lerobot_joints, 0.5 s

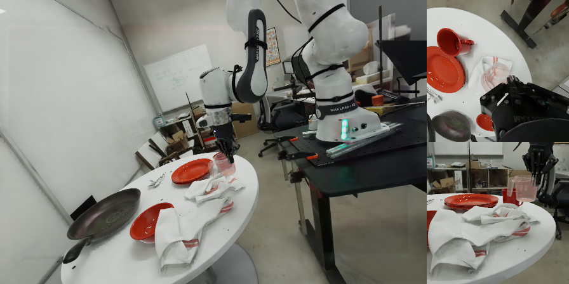R joints 0 10 11 -149 -23 160 -11, 438 96 144, 7 -8 -99, -67 73 -11, 4. Camera 354 685 428, 20 -93 -30, -95 -11 -30
{"j1.pos": 0.1, "j2.pos": 9.5, "j3.pos": 11.0, "j4.pos": -148.9, "j5.pos": -22.5, "j6.pos": 160.2, "j7.pos": -10.6, "grip.pos": 5}

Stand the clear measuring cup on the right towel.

{"j1.pos": 1.7, "j2.pos": 14.5, "j3.pos": 8.2, "j4.pos": -147.7, "j5.pos": -28.0, "j6.pos": 163.7, "j7.pos": -6.8, "grip.pos": 0}
